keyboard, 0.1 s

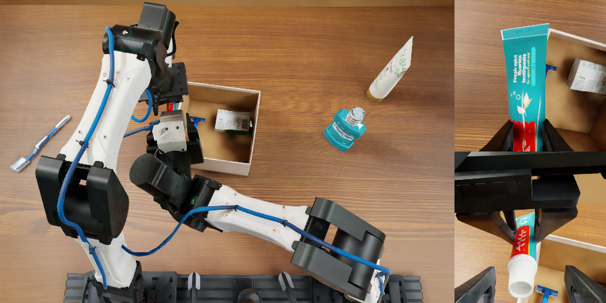R -108 741 302, -8 30 95, 99 -7 11, 51. L -122 756 365, 8 99 14, 99 -10 12, 21. Camera 927, 0 95 30, 100 0 0

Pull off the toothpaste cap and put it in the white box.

R> x1 L> x11
